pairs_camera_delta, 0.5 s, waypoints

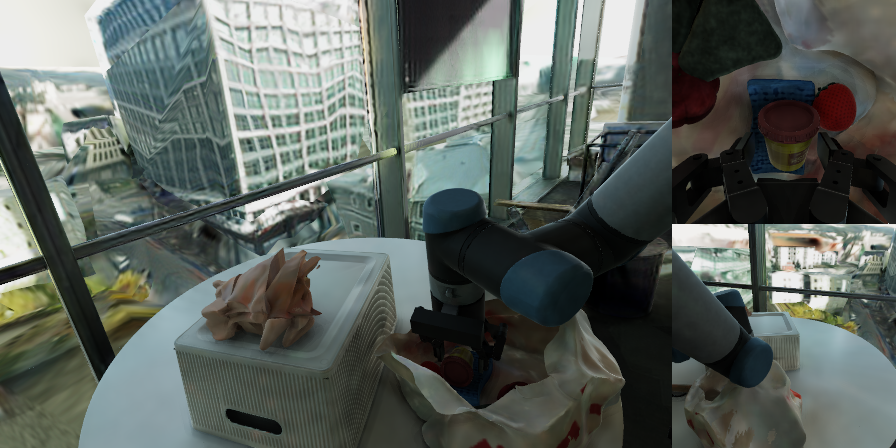R 207 222 594, 21 84 50, -86 -8 50, 56. Camera 491, -11 -93 -34

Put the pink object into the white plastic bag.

position x=-52 y=-132 z=-85 rotation rx=+1.2 ry=+6.8 rz=+3.9 grip=+1
